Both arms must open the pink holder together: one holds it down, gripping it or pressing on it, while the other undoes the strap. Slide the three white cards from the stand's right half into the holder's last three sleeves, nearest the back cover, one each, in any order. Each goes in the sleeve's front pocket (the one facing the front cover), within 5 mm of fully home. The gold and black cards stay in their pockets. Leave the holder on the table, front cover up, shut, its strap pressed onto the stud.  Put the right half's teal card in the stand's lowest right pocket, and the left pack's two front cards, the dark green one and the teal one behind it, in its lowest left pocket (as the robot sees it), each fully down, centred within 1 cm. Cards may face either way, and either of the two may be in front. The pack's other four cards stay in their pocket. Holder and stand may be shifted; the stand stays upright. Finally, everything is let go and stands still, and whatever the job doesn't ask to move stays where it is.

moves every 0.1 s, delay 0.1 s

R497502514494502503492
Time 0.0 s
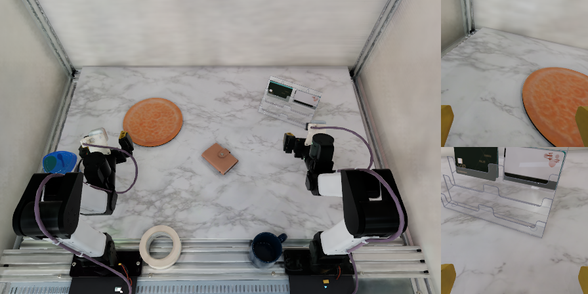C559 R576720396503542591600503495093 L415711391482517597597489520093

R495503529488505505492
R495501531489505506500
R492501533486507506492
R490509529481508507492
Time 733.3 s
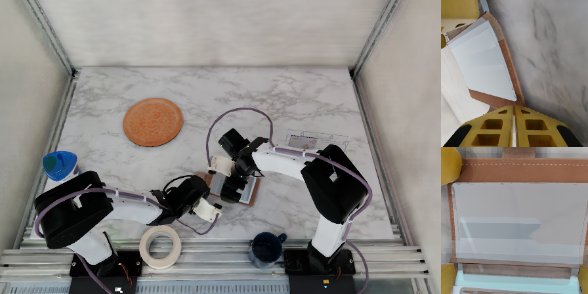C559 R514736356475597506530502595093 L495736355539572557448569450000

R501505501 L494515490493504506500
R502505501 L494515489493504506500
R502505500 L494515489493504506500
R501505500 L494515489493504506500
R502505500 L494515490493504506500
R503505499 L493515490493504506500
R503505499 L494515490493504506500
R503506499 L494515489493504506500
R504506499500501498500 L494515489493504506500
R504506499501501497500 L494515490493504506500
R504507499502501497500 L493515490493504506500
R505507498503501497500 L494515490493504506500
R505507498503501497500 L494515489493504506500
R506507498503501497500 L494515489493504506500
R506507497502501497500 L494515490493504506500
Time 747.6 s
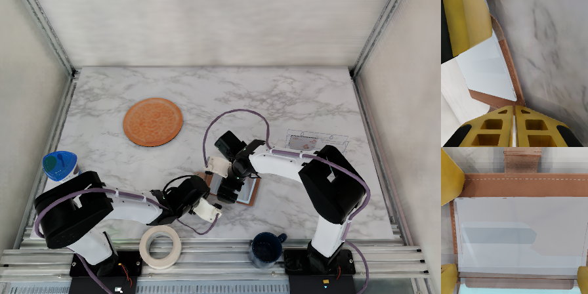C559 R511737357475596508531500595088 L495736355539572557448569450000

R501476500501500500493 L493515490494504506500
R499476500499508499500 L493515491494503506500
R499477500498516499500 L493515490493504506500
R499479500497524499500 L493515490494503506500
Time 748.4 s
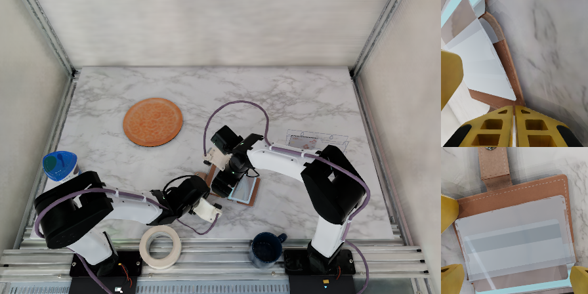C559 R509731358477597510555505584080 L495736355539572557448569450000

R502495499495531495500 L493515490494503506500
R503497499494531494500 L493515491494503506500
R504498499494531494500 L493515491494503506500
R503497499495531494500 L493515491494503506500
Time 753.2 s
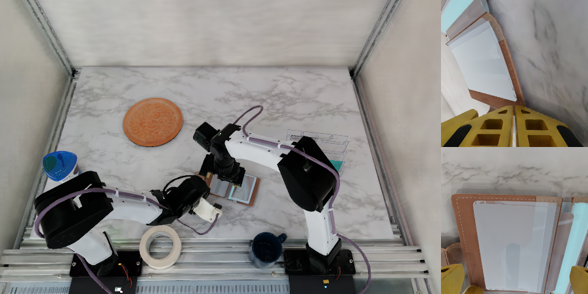C559 R506733361496600502595504470080 L495736355539572557448569450000

R501503500 L493515490494503506500
R501504499499500499500 L493515490493504506500
R501506499498500498500 L492515491493503506500
R501507500 L493515491494503506500
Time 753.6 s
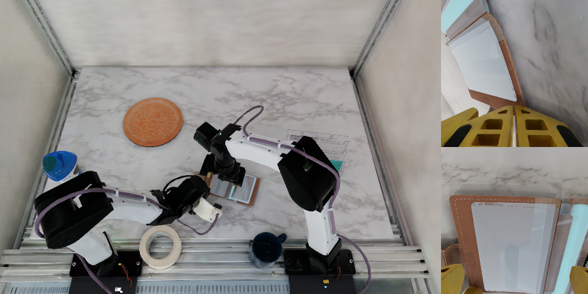C559 R506733361496600501595504470080 L495736355539572557448569450000

R501509500498501498500 L494515489494504506500
R501511500498501497500 L493515490494504506500
R501512499497500497500 L492515491494503506500
R501514499497500496500 L493515491493503506500
R501516499497500496500 L493515490493503506500
R501518499496500496500 L493515490494503506500
R501517499496501496500 L493515490494504506500
R501515500497501496500 L493515491494503506500
R500513500497501497500 L492515491494503506500
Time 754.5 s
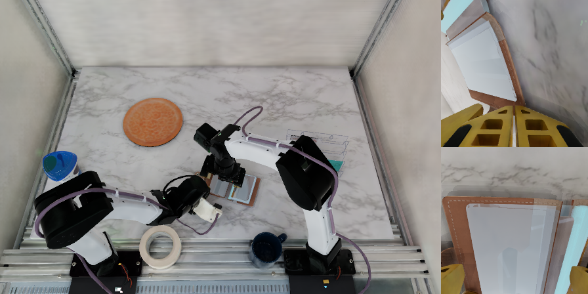C559 R506735361497600500595503470080 L495736355539572557448569450000

R500512500498501497500 L493515490494503506500
R500512500498501497500 L492515491494503506500
R500512501498501497500 L492515491494503506500
R501511500498501497500 L492515491493503506500
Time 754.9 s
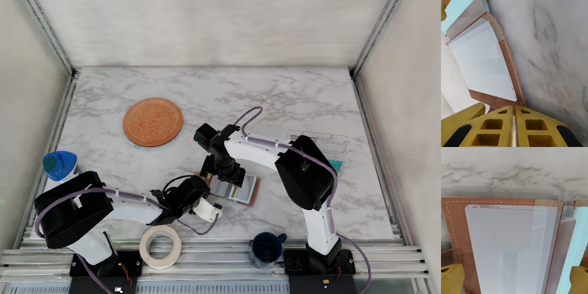C559 R506736361497600500595503470080 L495736355539572557448569450000

R502508499498500497500 L493515491494503506500
R503505499 L493515490494503506500
R502505499 L493515490494504506500
R502504498 L492515491494503506500
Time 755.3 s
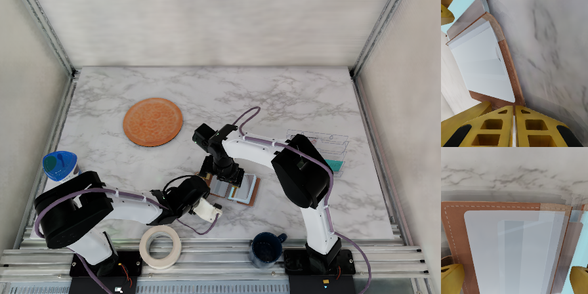C559 R506737361498600499595502470080 L495736355539572557448569450000

R502504498 L493515491494503506500
R502504499 L493515490494503506500
R502504499 L493515491494503506500
R502504499 L492515491494503506500
R502504499 L492515491494503506500
R502504499 L492515491493503506500
R502504499 L493515491494503506500
R503505498499501499506 L493515490494503506500
R503505499499500499506 L493515490494504506500
R503505498499500499505 L493515491494503506500
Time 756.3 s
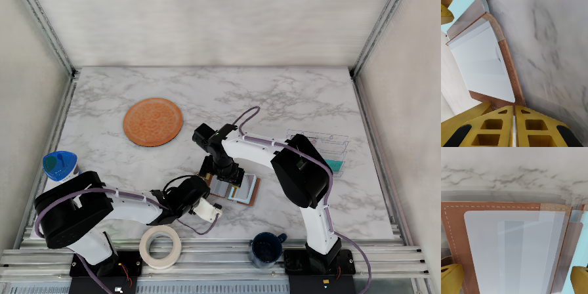C559 R506737361498600498595501470082 L495736355539572557448569450000

R503506498 L492515491493503506500
R503506498 L493515490494503506500
R503506498 L493515491494503506500
R503506498 L493515490494503506500
R503506499 L492515491494503506500
R503506498 L492515491494503506500
R503506498 L492515491494503506500
R503506498 L493515491494503506500
R503506498 L493515491494503506500
R503506498 L493515491494503506500
R503506498 L492515491494503506500
R502506499500500499495 L492515491494503506500
R502506499500500499495 L492515491493503506500
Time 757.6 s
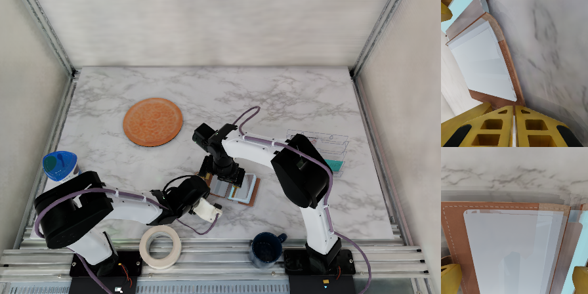C559 R506737361498600498595501470083 L495736355539572557448569450000

R502506499500500499494 L492515490493503506500
R502505499500500499495 L493515490494503506500
R501504499500500500494 L493515490494504506500
R500504499 L493515491494503506500
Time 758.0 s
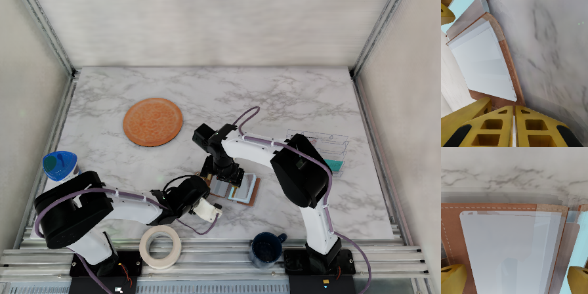C559 R506737361499600498595500470075 L495736355540572557448569450000

R499504499 L492515491494503506500
R499504499 L493515490494503506500
R499504499500500500495 L492515491494503506500
R499504499500500500495 L492515491494503506500
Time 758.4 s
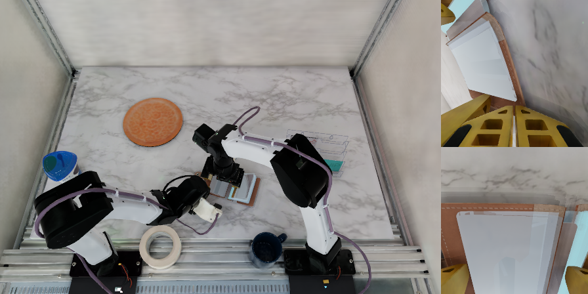C559 R507737361500600498595499470072 L495736355540572557448569450000

R498504500500500500494 L492515491494503506500
R498504500500500500495 L493515491494503506500
R498504500500500500494 L493515491494503506500
R498504500 L493515491494503506500
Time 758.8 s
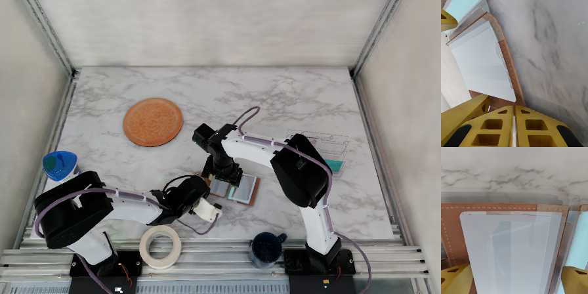C559 R506737361499600498595500470066 L495736355540572557448569450000

R498504500500500500495 L492515491494503506500
R499504500 L492515491494503506500
R499504500500500500494 L492515491494503506500
R499504499 L493515490494503506500
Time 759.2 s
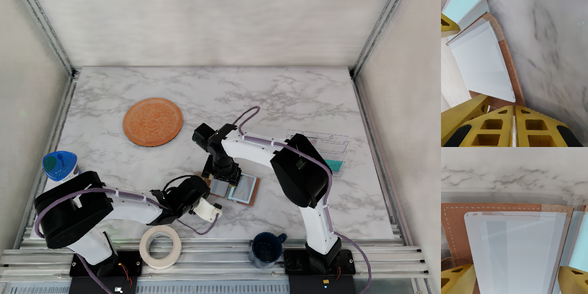C559 R506737361498600498595501470061 L495736355540572557448569450000

R500504499500500499495 L493515491494503506500
R500504499 L492515491494503506500
R500504499500500499495 L492515491494503506500
R500504499500500498495 L492515491494503506500
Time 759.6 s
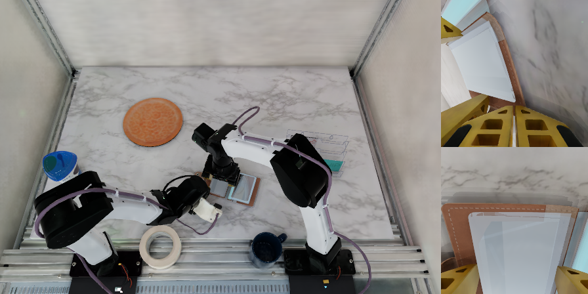C559 R505737361497600498595502470057 L495736355540572557448569450000

R500504499500500498507 L493515491494503506500
R501504499 L493515490494503506500
R501504499 L493515491494503506500
R501504499 L492515491494503506500
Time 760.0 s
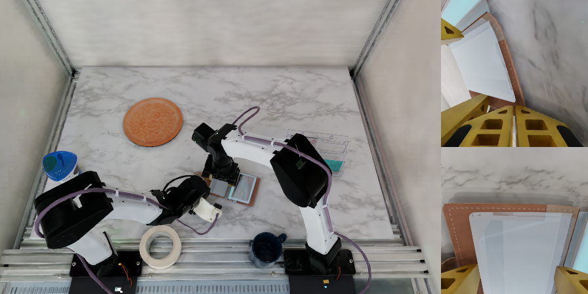C559 R505737361497600498595502470056 L495736355540572557448569450000

R501504499 L492515491494503506500
R502504500 L492515491494503506500
R501504500 L492515491494503506500
R501504499 L493515490494503506500
R501504499 L493515490494503506500
R501504499 L492515491494503506500
R501502500500500499515 L492515491494503506500
R500499500500500500515 L492515491494503506500
R502500499499500499509 L492515491494503506500
R503500498 L493515491494503506500
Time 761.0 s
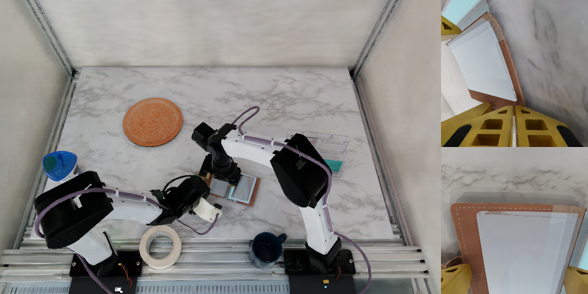C559 R504737362495600498595504470069 L495736355540572557448569450000

R503500498 L493515491494503506500
R503500498 L493515491494503506500
R503500498 L492515491494503506500
R503501498 L492515491494503506500
R503500498 L492515491494503506500
R502500498 L493515490494503506500
R503500498 L493515490494503506500
R503500498 L492515491494503506500
R502501498 L492515491494503506500
R502500498 L492515491494503506500
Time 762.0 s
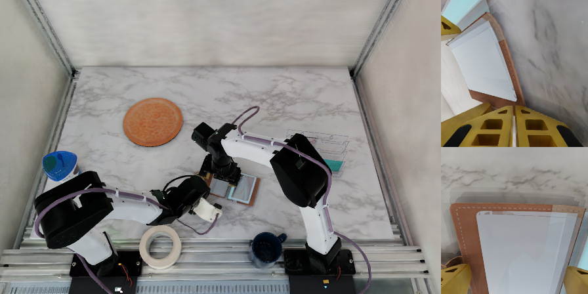C559 R504737362496600498595503470069 L495736355540572557448569450000

R502501498 L493515491494503506500
R502500499 L492515490494503506500
R502489499 L492515491494503506500
R502477499 L492515491494503506500
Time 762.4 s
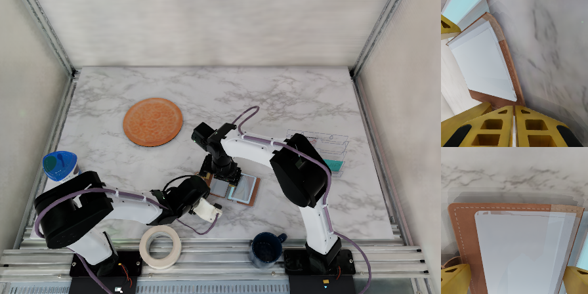C559 R504737361496600497595503470070 L495736355540572557448569450000

R504468499501500501500 L492515491494503506500
R503461501504500505500 L493515490494503506500
R511464500507500513495 L493515490494503506500
R519463499510500521495 L492515491494503506500
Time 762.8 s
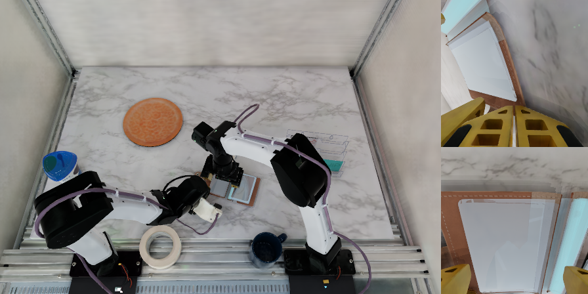C559 R507734359500600494595498470069 L495736355540572557448569450000

R524466498512500528494 L492515491494503506500
R516469502515499532500 L492515491494503506500
R509473505517498535494 L493515491494503506500
R505474506518497536495 L493515490494503506500
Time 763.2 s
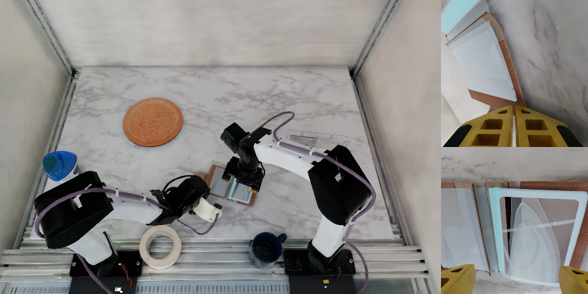C559 R521729354485599498593513465062 L495736355540572557448569450000

R505473507518496536494 L492515491494503506500
R505470508519495536500 L492515491494503506500
R495471511518494529500 L493515491494503506500
R495472510518493528495 L493515490494503506500
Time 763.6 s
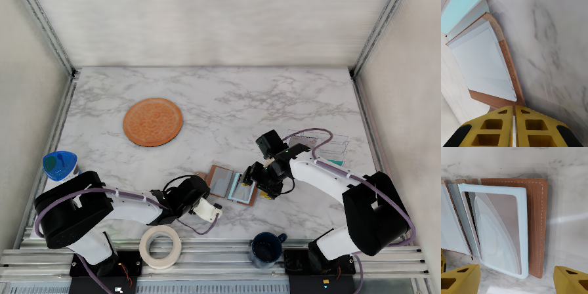C559 R531728351463593506585537462055 L495736355540572557448569450000

R495473509519493526495 L493515491494503506500
R499475507518495525500 L492515491494503506500
R496478508517494520500 L492515491494503506500
R491482510516493516500 L492515491494503506500
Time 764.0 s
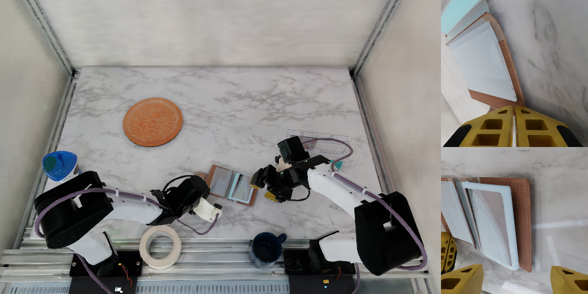C559 R535727349448585511577552464050 L495736355540572557448569450000

R490485511515493512500 L493515491494503506500
R491487511514495510500 L493515490494503506500
R491488512513495509500 L493515491494503506500
R492490512513496509500 L492515491494503506500
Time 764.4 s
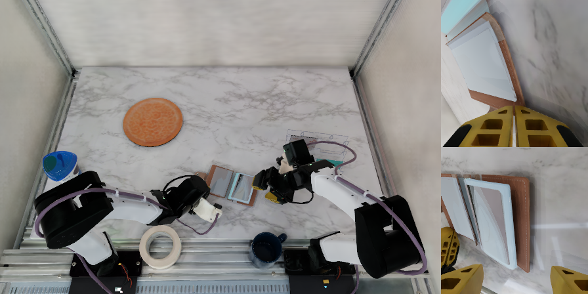C559 R536728349443582512575557467050 L495736355540572557448569450000

R492491511512496509500 L492515491494503506500
R492491511511496508500 L492515491494503506500
R491489511511496508500 L492515491494503506500
R491486512512496507500 L493515491494503506500
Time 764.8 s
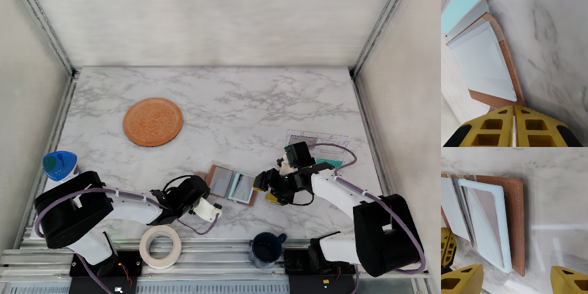C559 R536730349442581513575558468050 L495736355540572557448569450000

R491485512512497507500 L493515490494503506500
R491485511511497507500 L493515490494503506500
R491485511511497507500 L492515491494503506500
R492486510510497506500 L492515491494503506500
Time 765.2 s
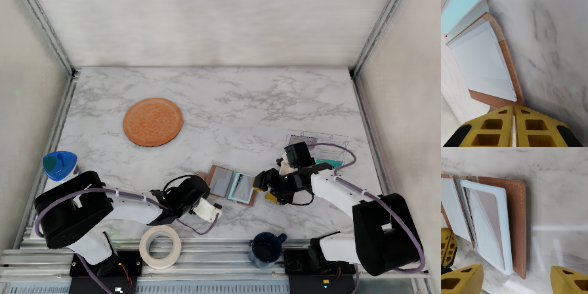C559 R536730349441580513574560469050 L495736355540572557448569450000

R494487509509498505500 L492515491494503506500
R496490507507499504500 L492515491494503506500
R498495504503500502500 L493515491494503506500
R500499502 L493515490494503506500
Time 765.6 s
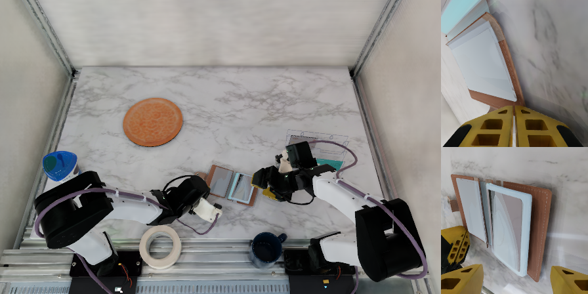C559 R534726351437576518572565476050 L495736355540572557448569450000

L493515490494503506500
L492515491494503506500
L492515491494503506500
L492515491494503506500
R500505501497500499500 L492515491494503506500
R499509501495500498500 L493515490494503506500
R499509501495500498500 L493515491494503506500
R498507503496500498500 L492515491494503506500
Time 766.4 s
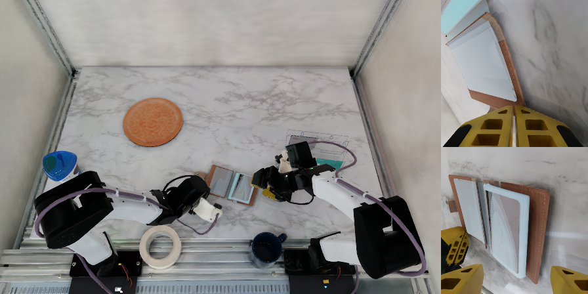C559 R534728351437576517572565474050 L495736355540572557448569450000

R497504505497500499500 L492515491494503506500
R496504506497500499500 L492515491494503506500
R496504508496500499500 L492515491494503506500
R495504509496500499500 L493515490494503506500
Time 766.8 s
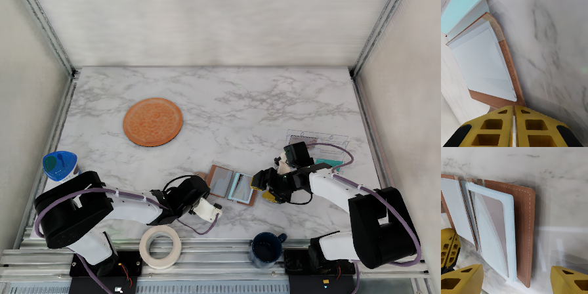C559 R534731351439578513573562471050 L495736355540572557448569450000

R495504508496500499500 L493515490494503506500
R496502506 L492515491494503506500
R497500504 L492515491494503506500
R498500503 L492515491494503506500
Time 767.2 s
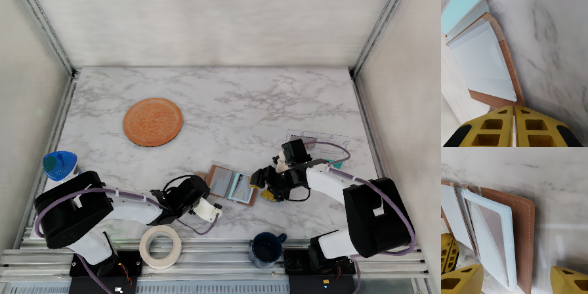C559 R534732352439578510573561469050 L495736355540572557448569450000

R498500503 L493515491494503506500
R497500503 L492515490494503506500
R497500502 L492515491494503506500
R498500502 L492515491494503506500
L492515491494503506500
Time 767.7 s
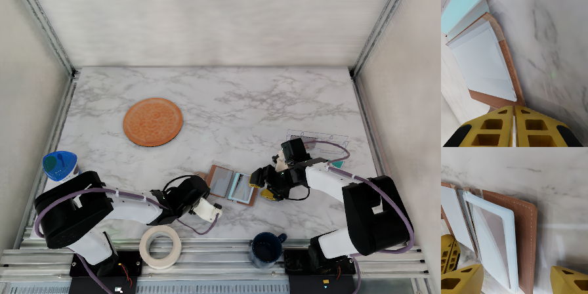C559 R533732353439578510573561469050 L495736355540572557448569450000

L493515490494503506500
L493515490494503506500
L492515491494503506500
L492515491494503506500
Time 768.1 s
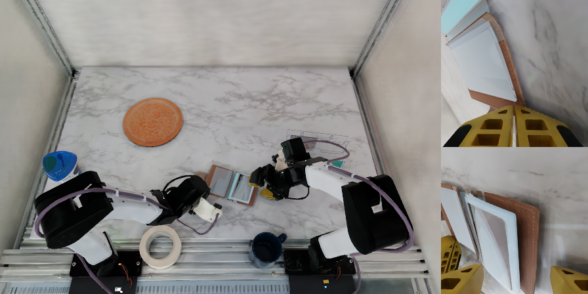C559 R533732353439578510573561469050 L495736355540572557448569450000

L492515491494503506500
L492515491494503506500
L492515491494503506500
L493515490494503506500
